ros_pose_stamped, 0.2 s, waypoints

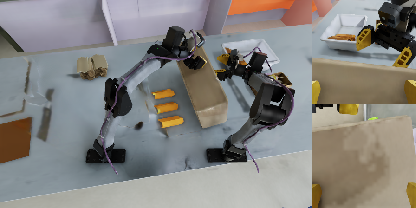R 410 -269 240, 42 91 -7, 91 -42 -2, 93. L 404 -161 316, 29 -88 -38, -95 -31 1, 90. Camera -189 40 879, 50 1 -87, 0 -100 -1
right_pose: {position: {x: 0.4103, y: -0.2687, z: 0.2399}, orientation: {x: -0.620, y: -0.388, z: -0.571, w: 0.372}}
right_gripper: {position: 0.0925}
left_pose: {position: {x: 0.4039, y: -0.1606, z: 0.3159}, orientation: {x: 0.675, y: -0.486, z: 0.448, w: 0.327}}
left_gripper: {position: 0.0899}

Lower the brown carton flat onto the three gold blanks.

right_pose: {position: {x: 0.4076, y: -0.2666, z: 0.2374}, orientation: {x: -0.620, y: -0.385, z: -0.569, w: 0.378}}
right_gripper: {position: 0.0930}
left_pose: {position: {x: 0.4046, y: -0.1639, z: 0.3083}, orientation: {x: 0.675, y: -0.485, z: 0.449, w: 0.327}}
left_gripper: {position: 0.0903}
